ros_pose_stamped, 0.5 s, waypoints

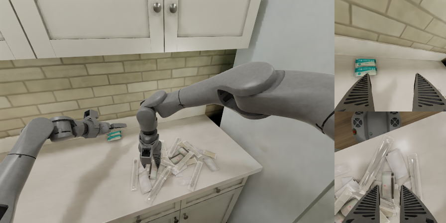R 506 110 67, 8 3 -100, 3 100 3, 56. L 702 337 147, 76 -24 -61, 4 -91 41, 115. Base. Camera 54 22 651, 86 1 -51, 1 -100 -1
right_pose: {position: {x: 0.5059, y: 0.1100, z: 0.0665}, orientation: {x: 0.018, y: 0.999, z: 0.016, w: 0.039}}
right_gripper: {position: 0.0559}
left_pose: {position: {x: 0.7015, y: 0.3366, z: 0.1473}, orientation: {x: 0.890, y: 0.106, z: 0.405, w: 0.182}}
left_gripper: {position: 0.1152}
base: {forward: 0.0000, left: 0.0000, turn_left: 0.000}

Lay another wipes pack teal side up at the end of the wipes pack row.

right_pose: {position: {x: 0.5045, y: 0.1111, z: 0.0614}, orientation: {x: 0.011, y: 0.999, z: 0.007, w: 0.045}}
right_gripper: {position: 0.0579}
left_pose: {position: {x: 0.7014, y: 0.3368, z: 0.1472}, orientation: {x: 0.890, y: 0.107, z: 0.405, w: 0.180}}
left_gripper: {position: 0.1161}
base: {forward: -0.0002, left: 0.0001, turn_left: -0.001}
